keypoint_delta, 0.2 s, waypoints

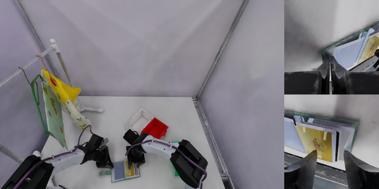R -25 857 231, -24 97 -7, 95 25 17, 44. L -157 877 233, 53 84 9, 83 -54 16, 0. Camera 893, 2 73 68, 100 -3 0

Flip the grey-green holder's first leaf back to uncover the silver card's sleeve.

R500509500492498499500502501 L499502498497502500497501500
